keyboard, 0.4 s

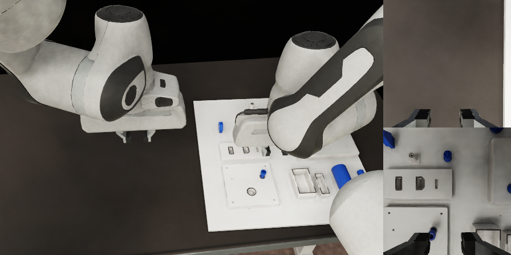R 197 625 502, -2 100 -2, 100 3 9, 31. L -100 579 497, 0 100 0, 100 0 8, 27. Camera 708, 2 74 67, 100 -2 0

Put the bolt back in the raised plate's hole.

R> a13 f21 s8
